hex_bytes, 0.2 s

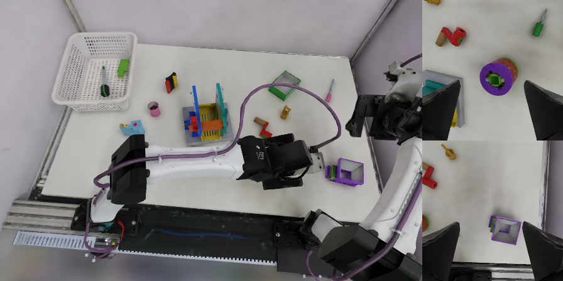R 413 572 346, 4 71 71, 100 -1 -5, 84. L 184 691 291, 47 77 43, 18 39 -90, 84. Camera 829, 1 89 46, 100 -1 0

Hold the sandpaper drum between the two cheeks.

7FF80380680080080002978E79980D67474E8C3000
